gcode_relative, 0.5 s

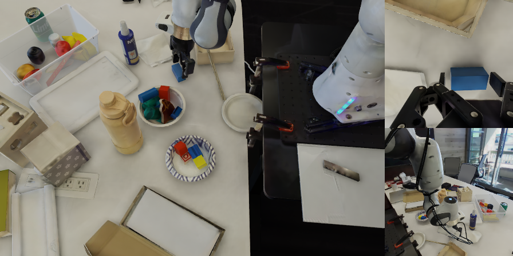R 458 -180 28, 10 10 -99, -49 87 4, 74. Camera 364 511 921, 3 -46 -89, -100 -8 0

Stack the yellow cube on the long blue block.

G91 G1 X-19.4 Y92.4 Z72.4 A-5.1 B4.3 C-24.0 S74.0
